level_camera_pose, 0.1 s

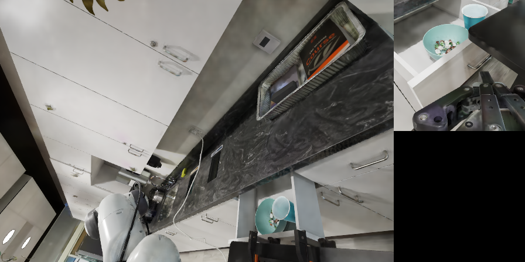R -752 488 491, 82 51 25, 28 2 -96, 0. Camera 529, -38 20 90, 47 88 0
R312622373582551525528502404000

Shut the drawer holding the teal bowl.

R311633374584550521524500403000
